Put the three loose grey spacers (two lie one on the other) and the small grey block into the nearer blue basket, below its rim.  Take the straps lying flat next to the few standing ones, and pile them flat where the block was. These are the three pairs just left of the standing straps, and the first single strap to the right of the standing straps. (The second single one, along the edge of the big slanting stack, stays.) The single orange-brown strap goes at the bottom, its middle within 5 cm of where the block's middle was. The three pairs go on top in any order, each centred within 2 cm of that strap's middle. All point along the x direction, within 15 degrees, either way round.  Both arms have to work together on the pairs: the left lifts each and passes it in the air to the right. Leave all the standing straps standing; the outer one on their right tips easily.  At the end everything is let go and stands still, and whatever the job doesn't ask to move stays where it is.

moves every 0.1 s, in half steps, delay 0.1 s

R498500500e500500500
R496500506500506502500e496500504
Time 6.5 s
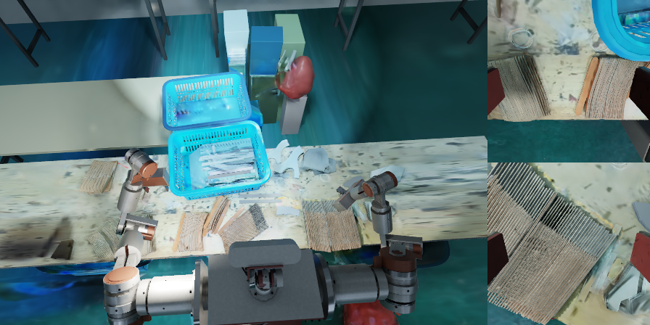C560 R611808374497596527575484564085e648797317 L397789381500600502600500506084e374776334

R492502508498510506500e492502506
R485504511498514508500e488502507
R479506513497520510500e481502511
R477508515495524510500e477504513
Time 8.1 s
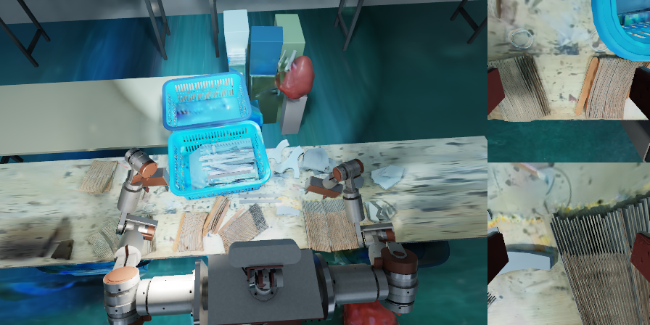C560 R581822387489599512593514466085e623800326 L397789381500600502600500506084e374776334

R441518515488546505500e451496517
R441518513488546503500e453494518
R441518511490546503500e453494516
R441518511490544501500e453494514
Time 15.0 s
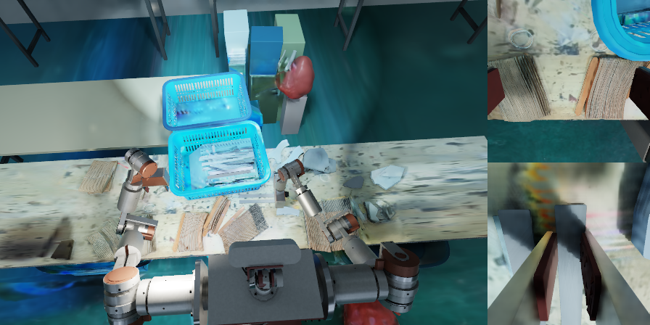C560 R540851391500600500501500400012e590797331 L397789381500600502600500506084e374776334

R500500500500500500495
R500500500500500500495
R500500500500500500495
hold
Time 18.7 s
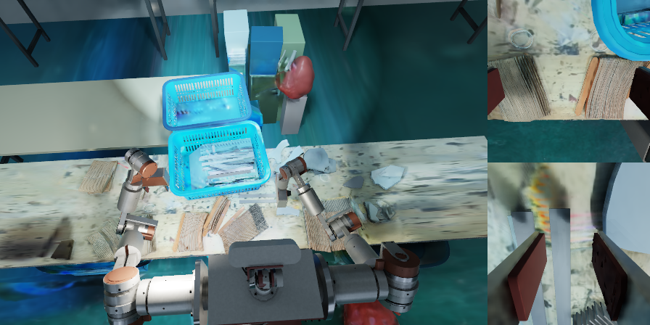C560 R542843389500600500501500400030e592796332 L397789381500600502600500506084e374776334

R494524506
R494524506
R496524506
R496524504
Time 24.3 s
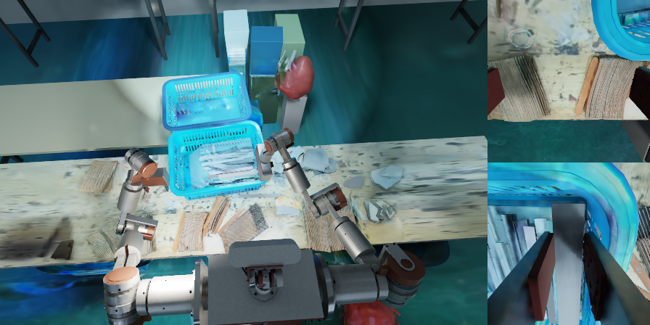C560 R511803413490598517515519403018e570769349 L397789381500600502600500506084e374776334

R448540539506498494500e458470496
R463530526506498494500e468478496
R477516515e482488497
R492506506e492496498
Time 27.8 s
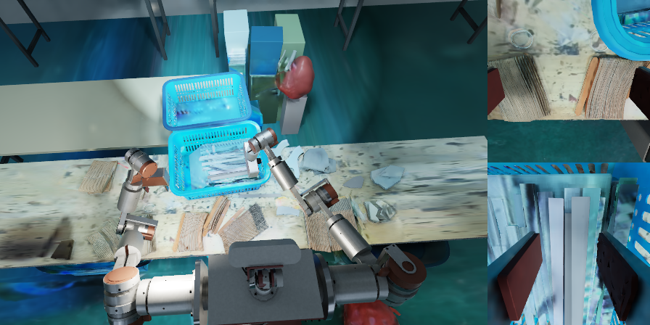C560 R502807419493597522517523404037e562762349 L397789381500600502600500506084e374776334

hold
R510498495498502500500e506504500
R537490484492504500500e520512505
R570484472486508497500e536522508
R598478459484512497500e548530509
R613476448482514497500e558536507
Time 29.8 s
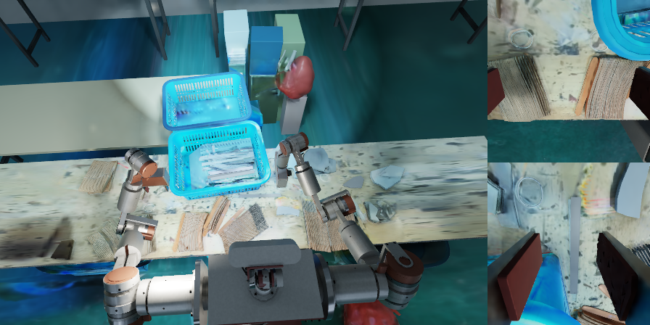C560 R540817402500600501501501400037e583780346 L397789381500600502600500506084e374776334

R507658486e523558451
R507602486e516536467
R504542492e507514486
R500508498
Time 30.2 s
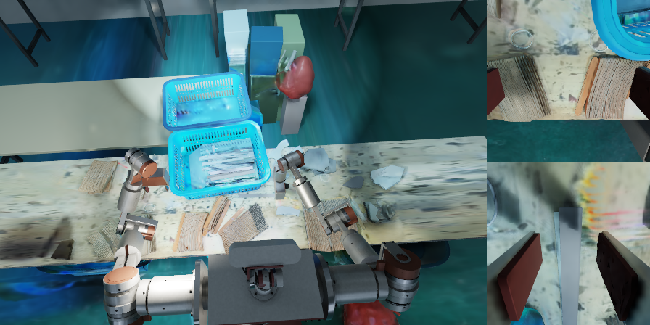C560 R541845399501600500501500400037e587791337 L397789381500600502600500506084e374776334

hold
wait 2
R498512498
R496524496
R498518496
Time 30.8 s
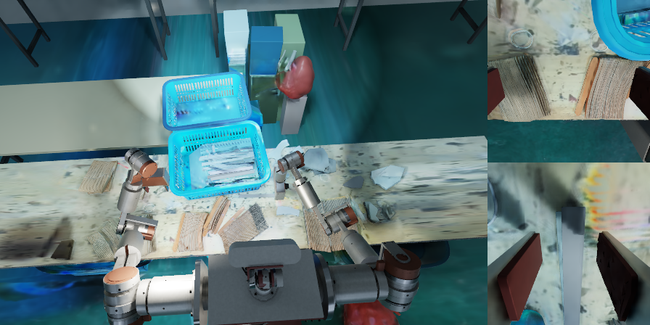C560 R540847400500600501501501400037e587791337 L397789381500600502600500506084e374776334

R498518498
R498522500
R498522498
R500518498
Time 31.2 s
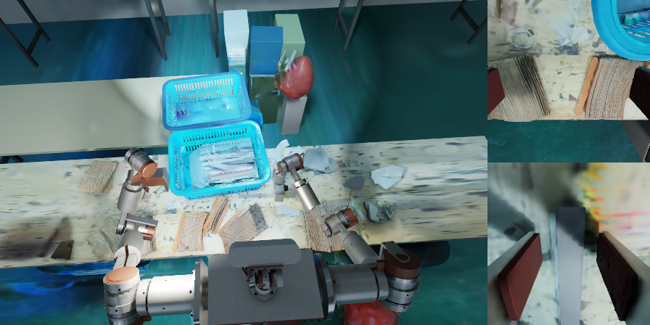C560 R540851399500600501501501400037e587792336 L397789381500600502600500506084e374776334

R500510500
hold
R500500500500500500495
R500500500500500500495
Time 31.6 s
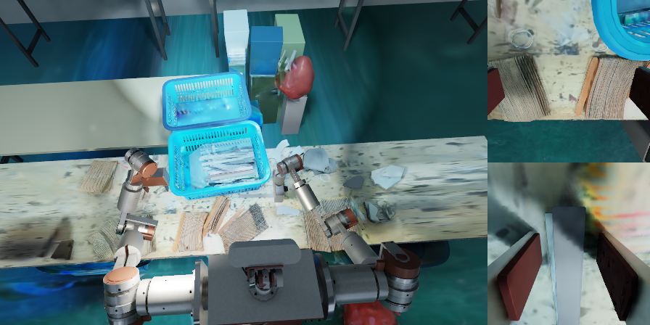C560 R540852399500600500501500400036e587793335 L397789381500600502600500506084e374776334

R500502500500500500492
R500502500500500500492
R500498500500500500492
R500498500500500500492
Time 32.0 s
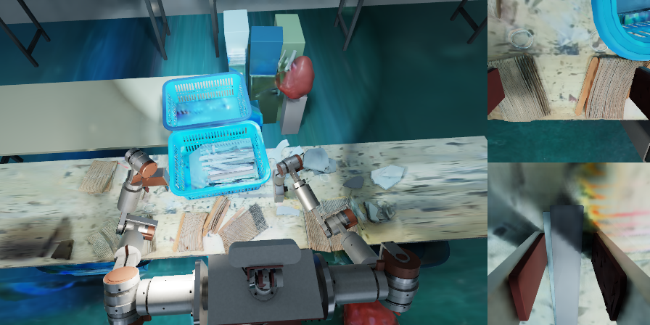C560 R540852399500600500502500400029e587793335 L397789381500600502600500506084e374776334

R500500500500500500492
R500500500500500500492
R500500500500500500492
R500500500500500500492
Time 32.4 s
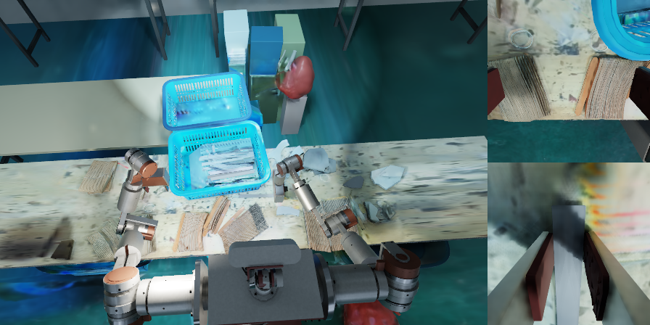C560 R540852399500600500502500400018e587793335 L397789381500600502600500506084e374776334

R500500500500500500492
R500500500500500500495
R500500500500500500495
R500488502500500500506
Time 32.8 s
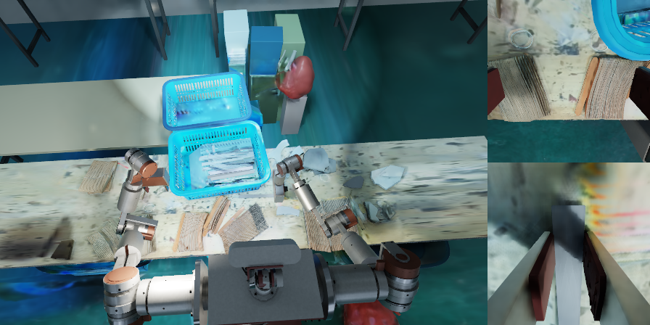C560 R540852399500600500502500400018e587793335 L397789381500600502600500506084e374776334

R498476504
R498482502
R500482502
R500478500
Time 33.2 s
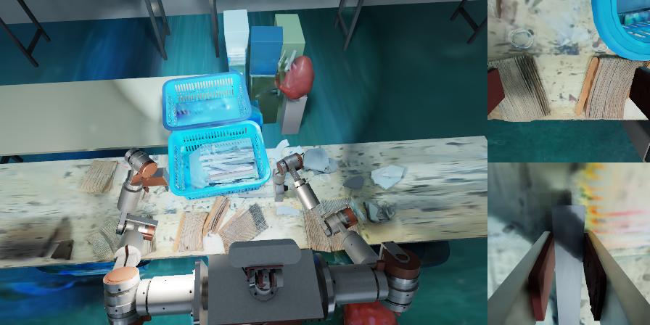C560 R540849399501600500502500400018e587792336 L397789381500600502600500506084e374776334

R504478498e513496511
R508480496500498500500e518498509
R508486496500494500500
R504494494
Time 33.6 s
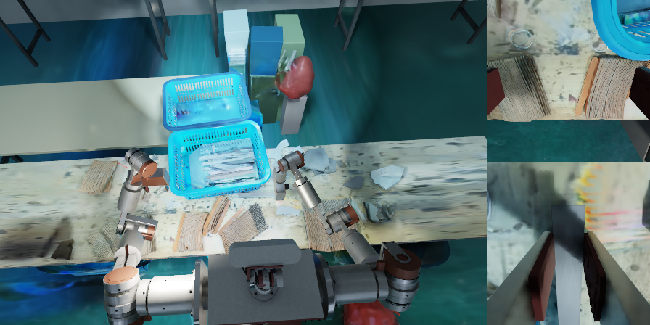C560 R541844399500600500502500400018e589791338 L397789381500600502600500506084e374776334

R504498494500496500500
R504498494
R502496494
R502496494500496500500
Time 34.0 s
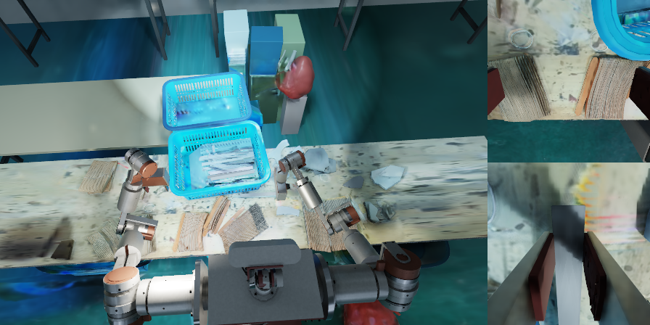C560 R541843398500600501505501400018e590792338 L397789381500600502600500506084e374776334

R502498496
R506494492500494500500
R509486488500492500500
R506492492
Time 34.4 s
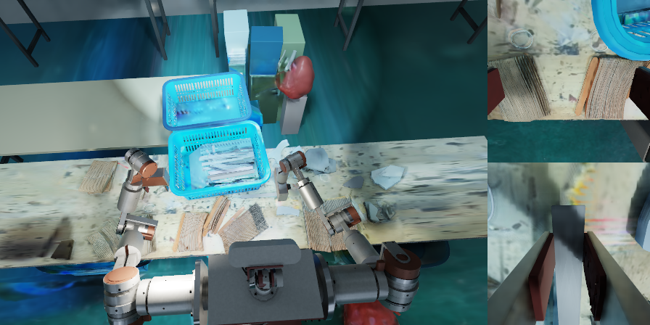C560 R542842397500600501509501400018e591792337 L397789381500600502600500506084e374776334

hold
hold
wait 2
R496474498500498502500e498494506
R486410493504494504500e495482520
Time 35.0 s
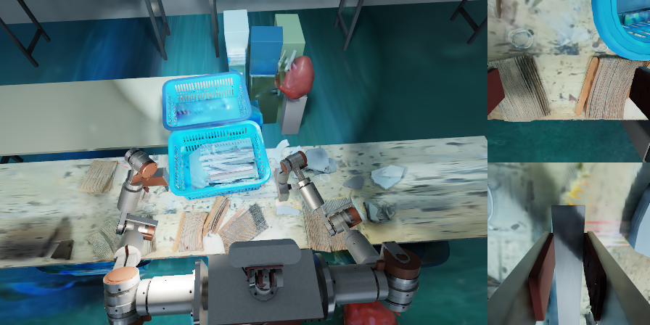C560 R543840395500600500511500401018e591791339 L397789381500600502600500506084e374776334

R483342481508490508500e492466534
R492308464512488509500e490456542
R507314450514488505500e488452541
R517350449514488503500e490456536
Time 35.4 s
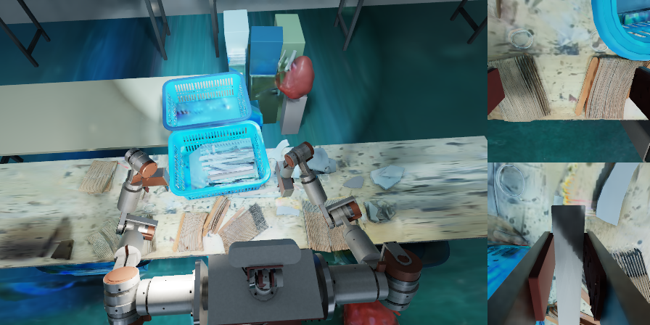C560 R542803388495600507519508402018e590785344 L397789381500600502600500506084e374776334

R516408465510492501500e493470524
R507464486e495488510
R500494498
hold
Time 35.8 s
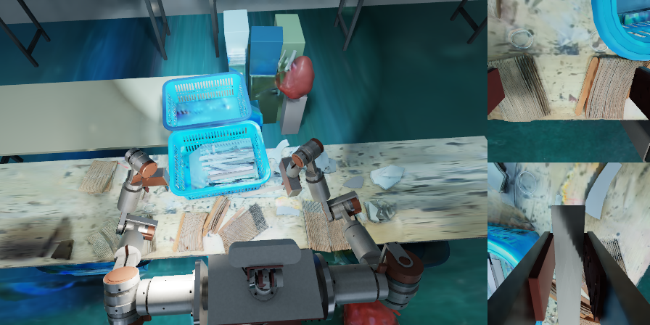C560 R543791384494599512522513403018e589780348 L397789381500600502600500506084e374776334

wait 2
R494500506e496498500
R475502523500502504500e486492503
R450508545500504506500e474486505
R429514562502504506500e462478506
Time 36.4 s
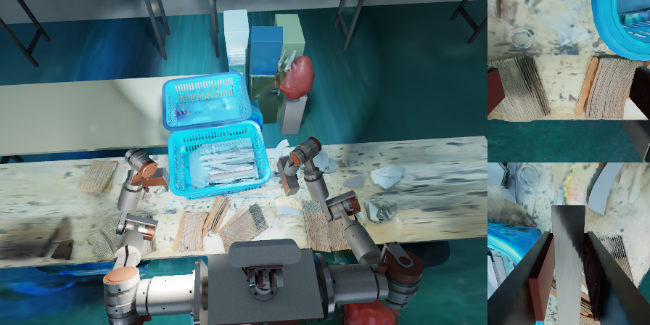C560 R538793389492599511520512403018e585778349 L397789381500600502600500506084e374776334

R416520574504504506500e452472505
R410528577506504504500e446468503
R410534577506504502500e444466503
R414540574506504500500e444462501
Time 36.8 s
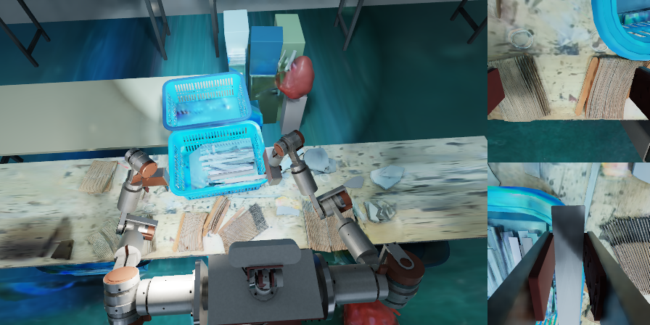C560 R522798403489598514517516403018e577773349 L397789381500600502600500506084e374776334

R422544564508502498500e446464499
R435544551508500496500e452468495
R450540539506500494500e458472496
R462530528506498494500e468478496
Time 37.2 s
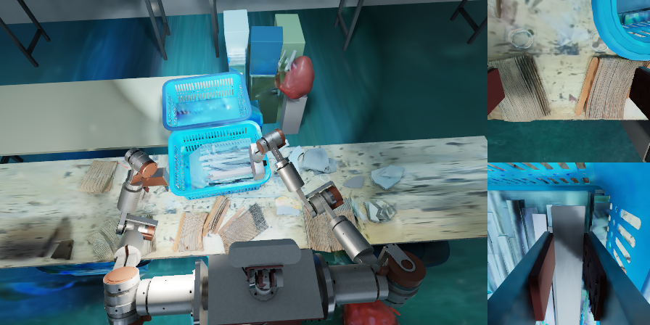C560 R506808417492598520515521403018e566766349 L397789381500600502600500506084e374776334

R477516515e482488497
R492506506e492496498
hold
hold
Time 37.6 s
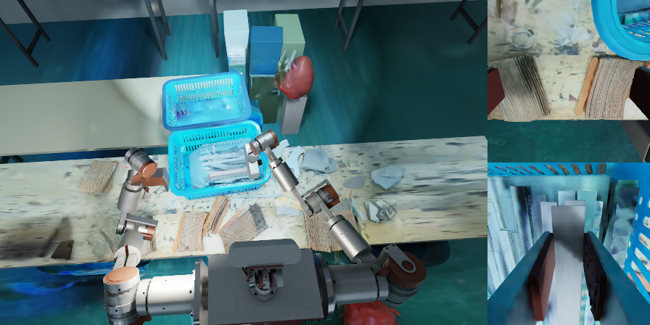C560 R503810419493597521517522404018e563764348 L397789381500600502600500506084e374776334

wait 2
R500510500
R502518500
R502518500
R500518498
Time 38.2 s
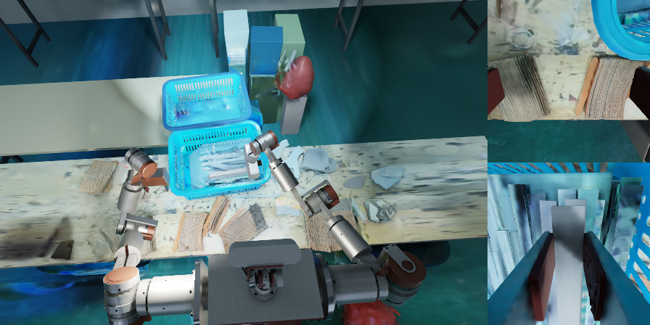C560 R503812419492597522517523404018e563765348 L397789381500600502600500506084e374776334

R500518500
R500518500
R500518500
R500518500
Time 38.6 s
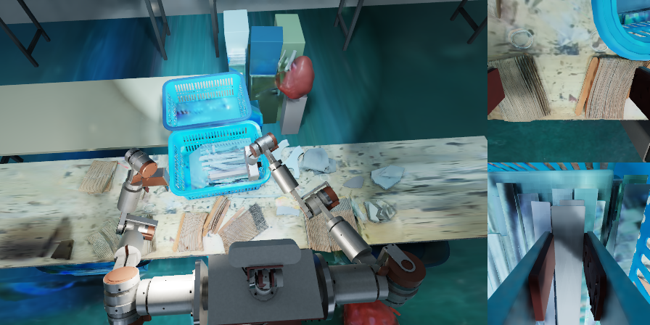C560 R503816419492597522517523404018e563766347 L397789381500600502600500506084e374776334

R502510500500500500514
R502504500500500500513
R500502500500500500505
hold
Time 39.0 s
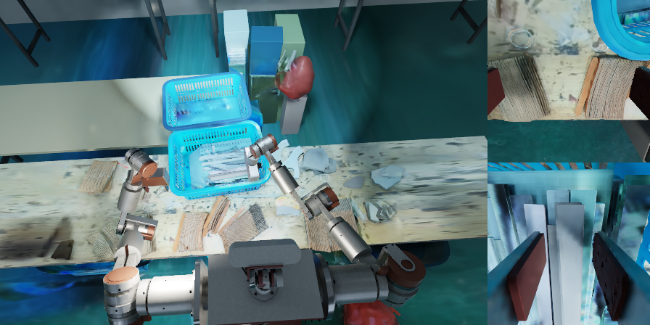C560 R503818419492597522517523404031e563767347 L397789381500600502600500506084e374776334

hold
hold
R498488500
R496476498
R496478498
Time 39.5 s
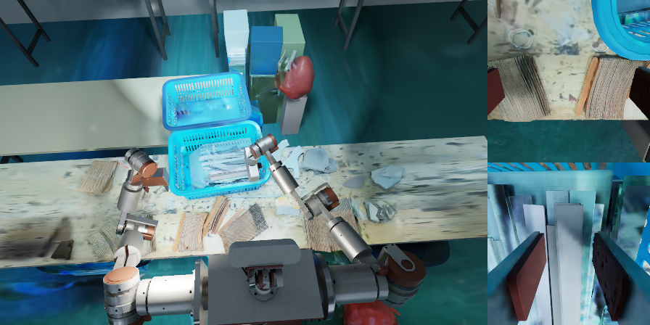C560 R503816419493597521517522404031e563767347 L397789381500600502600500506084e374776334

R496478500
R498476500
R498476500
R498476500
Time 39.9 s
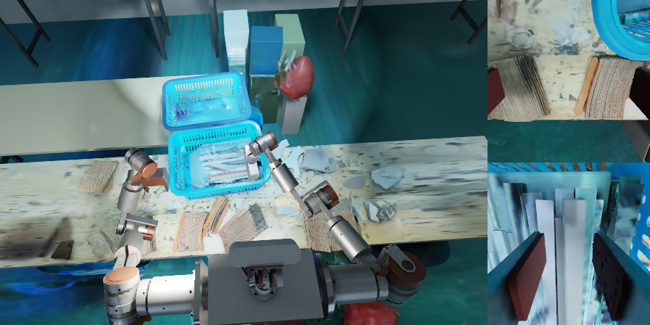C560 R503812419493597522517522404031e562765348 L397789381500600502600500506084e374776334

R500476498
R500476500
R498486500
R500496500
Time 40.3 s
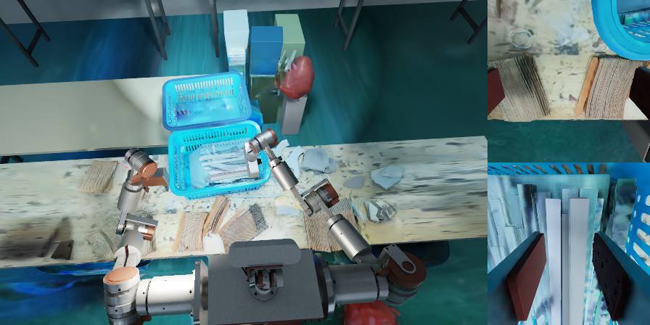C560 R503807419493597522517523404031e562763349 L397789381500600502600500506084e374776334

hold
hold
R508496494498502500500e504502502
R535486484492506500500e518508505
R572476472486510497500e534516510
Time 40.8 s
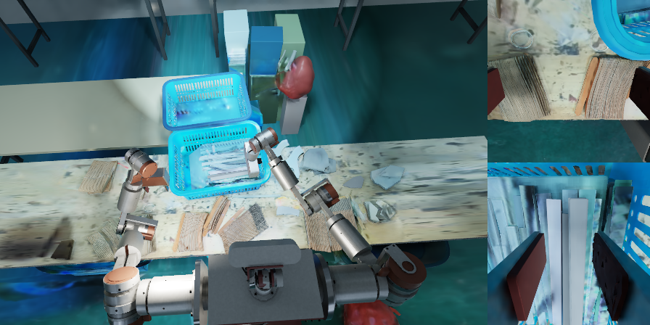C560 R504806418493598521516522404031e563763349 L397789381500600502600500506084e374776334

R600468459482512497500e549524513
R615464448482514497500e557530511
R619466440482514495500e560530509
R613470440482512495500e554524507
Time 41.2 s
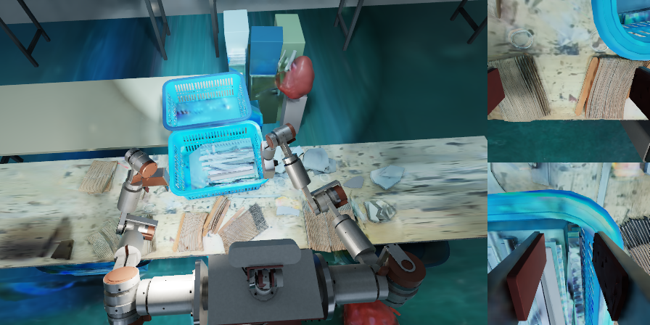C560 R528797406498600507507507400031e574768352 L397789381500600502600500506084e374776334

R591476449486510495500e544520504
R556486467492506496500e528512503
R523494487e512504501
R506498498
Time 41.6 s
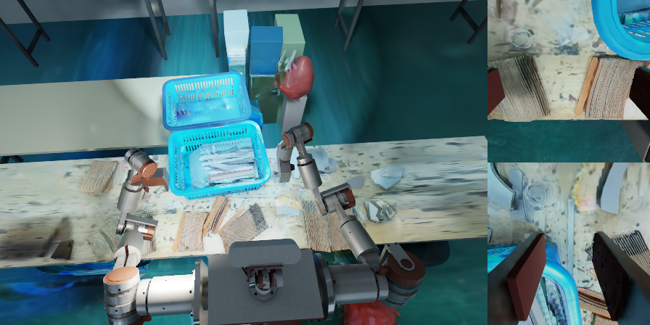C560 R541794399500600501502501400031e580771352 L397789381500600502600500506084e374776334

hold
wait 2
R498522504e502510494
R495578512e509536478
R493644516e520564461
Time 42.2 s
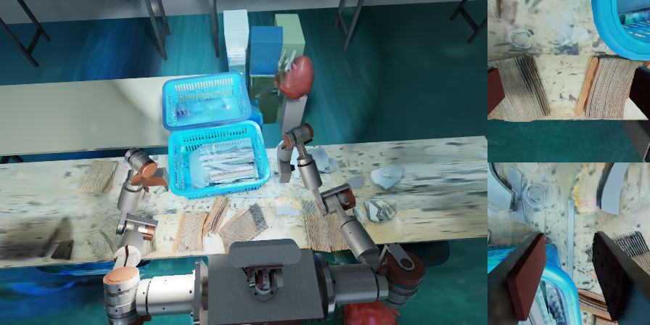C560 R541798400500600501502501400031e581773351 L397789381500600502600500506084e374776334

R496686508e525578445
R502696494e527578439
R505672484e523566443
R505612484e514542463
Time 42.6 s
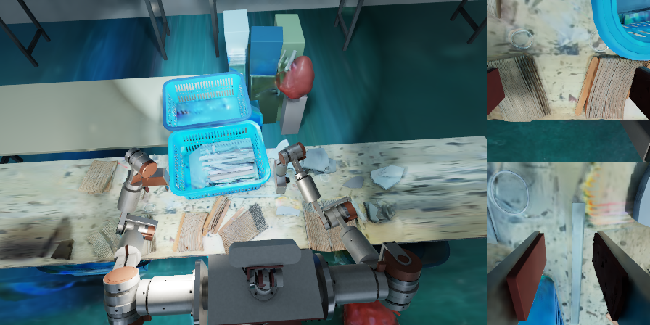C560 R540835401500600501502501400031e586787341 L397789381500600502600500506084e374776334

R502544492e507516484
R500508498
hold
hold
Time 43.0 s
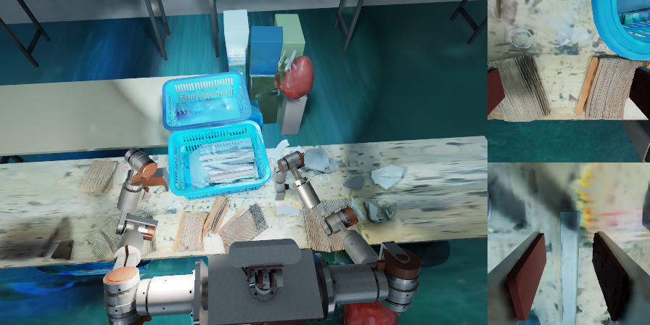C560 R541845399501600500502500400031e587792337 L397789381500600502600500506084e374776334

hold
R504510498
R506522496
R506522496
R504520498
R504524498
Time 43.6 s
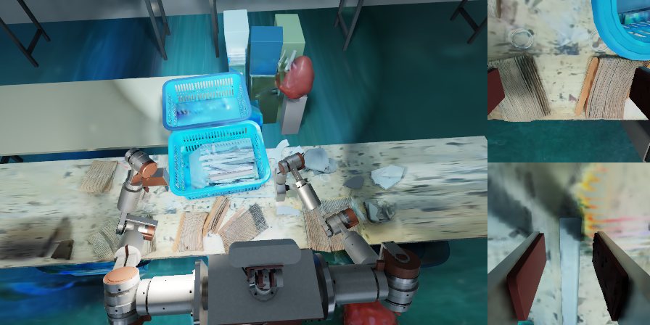C560 R541848399500600501502501400031e588793336 L397789381500600502600500506084e374776334

R502522498
R502518500
R500510500
hold
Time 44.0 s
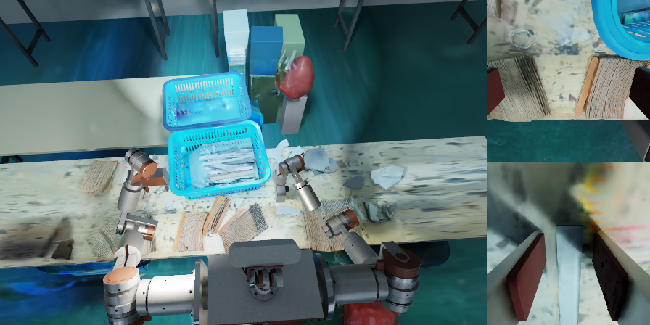C560 R542852399500600501502501400031e589794335 L397789381500600502600500506084e374776334

R500500500500502500495
R500500500500502500495
R500502500500500500492
R500502502500500500492
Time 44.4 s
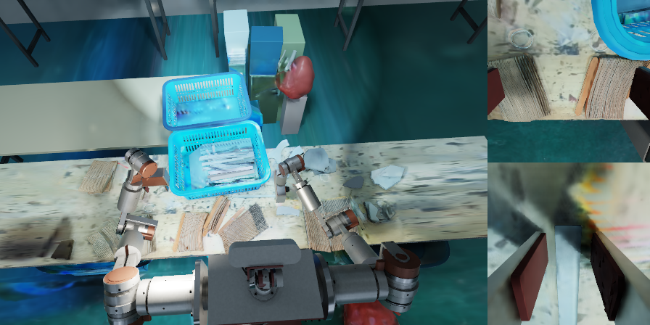C560 R542852398500600500502500400026e589794335 L397789381500600502600500506084e374776334

R500498500500502500492
R500496498500500500492
R502494498500502500492
R502494498500502500492
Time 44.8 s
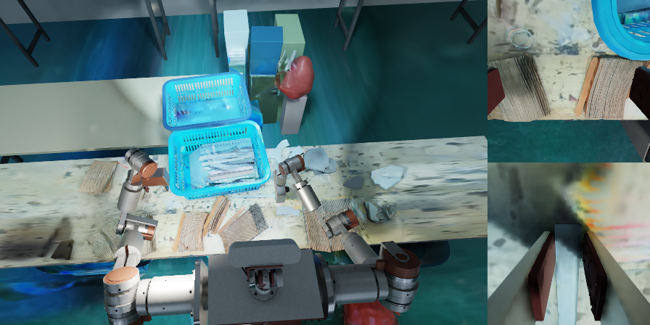C560 R542851398500600500502500400016e589794335 L397789381500600502600500506084e374776334

R500498498500500500493
R500500500500500500494
R500500500500500500495
R500500500500500500506
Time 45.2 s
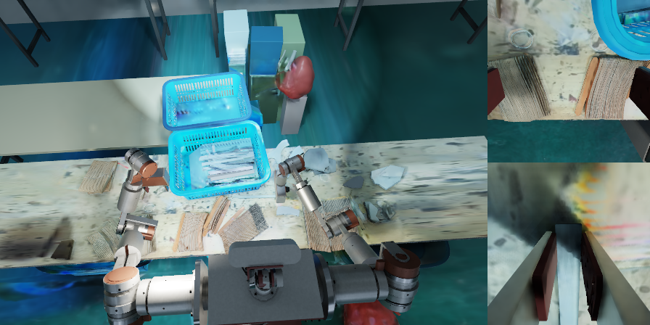C560 R542851398500600500502500400016e589794335 L397789381500600502600500506084e374776334

R498490500
R496478502
R496478502
R496478502
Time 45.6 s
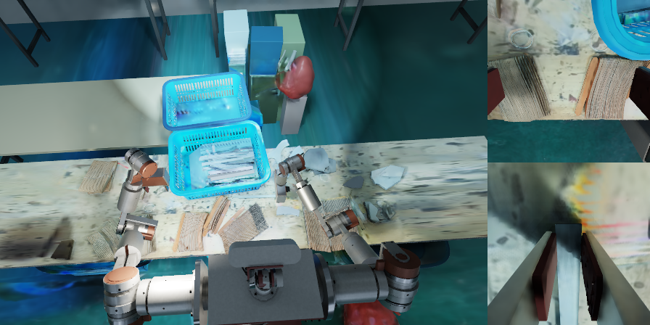C560 R542849398500600500502500400016e589793335 L397789381500600502600500506084e374776334

R498478500
R504478500
R508480498500496500500e516496509
R506486494e516498507
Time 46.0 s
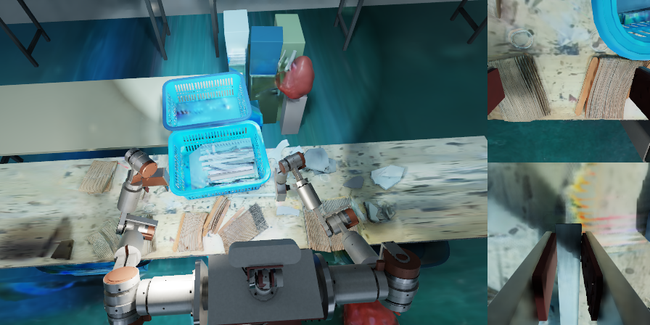C560 R542844398500600500502500400016e589792336 L397789381500600502600500506084e374776334

R506492494500496500500
R504496494
R502498494500496500500
R502498494
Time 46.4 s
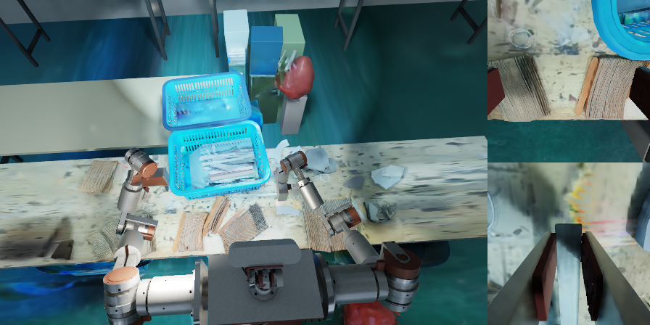C560 R543842397500600500505500400016e591792337 L397789381500600502600500506084e374776334

R504498494
R502498496500498500500
R504492492500492500500
R509486488500490500500
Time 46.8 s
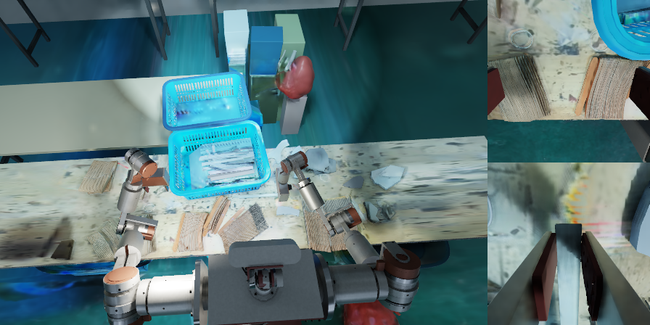C560 R543841396500600501507500400016e592793337 L397789381500600502600500506084e374776334

R506492494
hold
hold
hold
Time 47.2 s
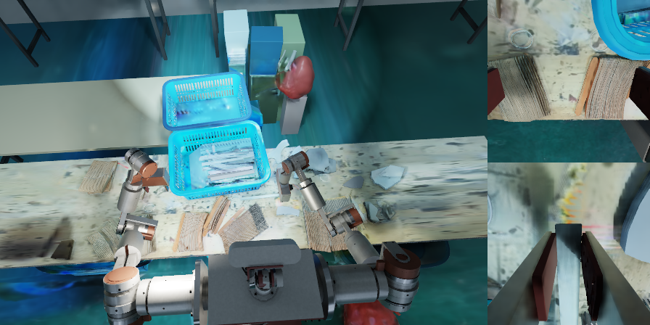C560 R544840395500600501510501401016e593793337 L397789381500600502600500506084e374776334

R496474498502498502500e498494506
R488412495504494504500e495480520
R485348483508490506500e488462537
R492310470512488509500e488452545
R504314456514488507500e486448545
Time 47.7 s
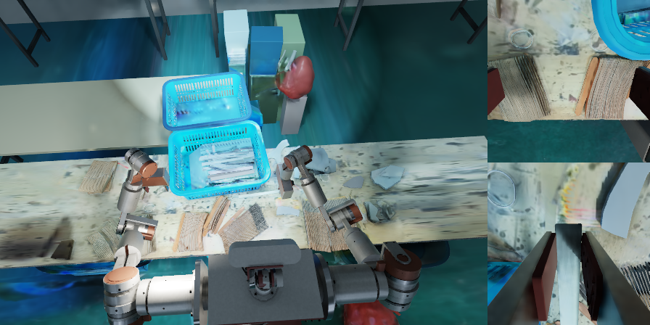C560 R543812391496600505517506402016e591787342 L397789381500600502600500506084e374776334

R514350455514490503500e488454539
R514408467510492501500e491468526
R505466486e495486510
R500494498
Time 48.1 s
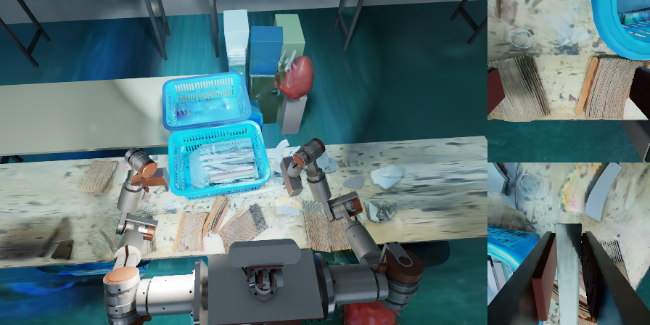C560 R545791384494599512522513403016e590780348 L397789381500600502600500506084e374776334

hold
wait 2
R494502506e496498502
R475504523500502502500e486492503
R450508545500504506500e472484504
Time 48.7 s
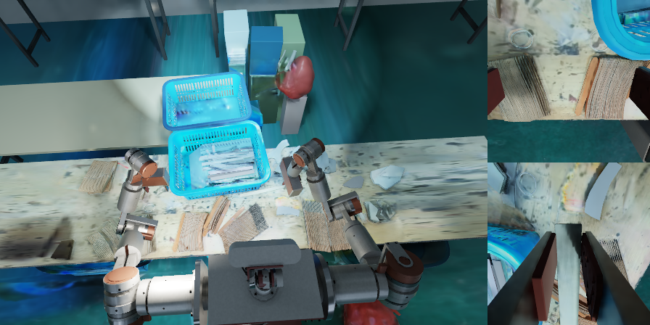C560 R543791385493599511522513403016e588780348 L397789381500600502600500506084e374776334

R426514564502504506500e460478506
R414520574504506506500e450472505
R408526579504506504500e446468505
R408536577506504502500e442464503
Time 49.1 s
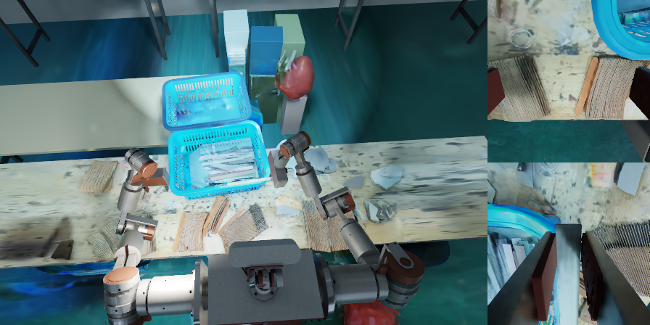C560 R525796401489599513516515402016e579774349 L397789381500600502600500506084e374776334

R412542571508502500500e442466499
R420546564508502498500e444464497
R431544552506500496500e450466497
R446540539506498494500e458470496
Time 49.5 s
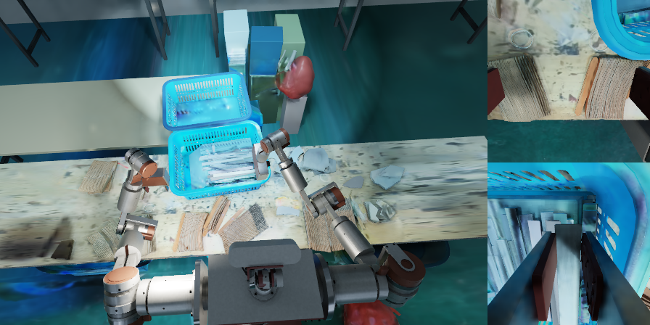C560 R508806415490598518515520403016e568768349 L397789381500600502600500506084e374776334

R462532528506498494500e468480494
R479518515e482488497
R492506506e494496498
hold
